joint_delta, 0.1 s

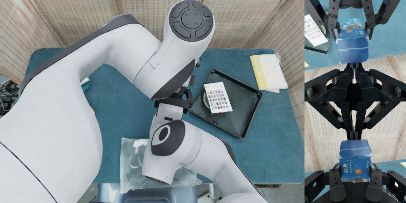R joints -15 -13 42 -149 -125 139 108, 528 -89 303, 95 -17 -24, -18 -98 1, 46. L joints -42 6 9 -111 12 138 106, 573 -94 352, 39 -7 -92, 19 98 0, 1. Camera 226 -19 863, 37 1 -93, 4 -100 1

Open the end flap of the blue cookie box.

R499501499503502499499499 L497489498500499480500499
